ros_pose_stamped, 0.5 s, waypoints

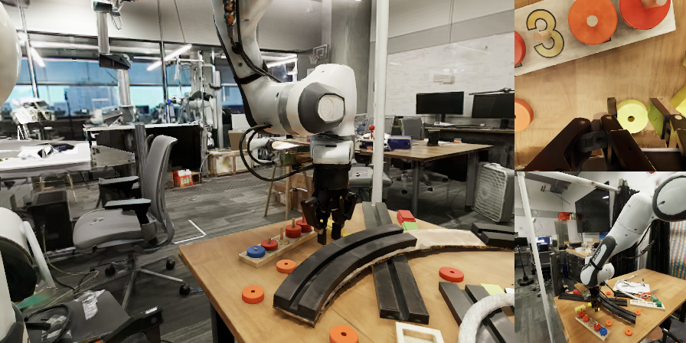R 574 83 29, -2 1 -100, 99 -17 -2, 31. Camera 68 -301 305, 62 76 -21, 77 -64 -2
pose: {position: {x: 0.5744, y: 0.0827, z: 0.0289}, orientation: {x: -0.763, y: -0.646, z: 0.002, w: 0.011}}
gripper: {position: 0.0311}

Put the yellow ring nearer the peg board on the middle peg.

pose: {position: {x: 0.5750, y: 0.0622, z: 0.0219}, orientation: {x: -0.762, y: -0.648, z: 0.001, w: 0.007}}
gripper: {position: 0.0538}
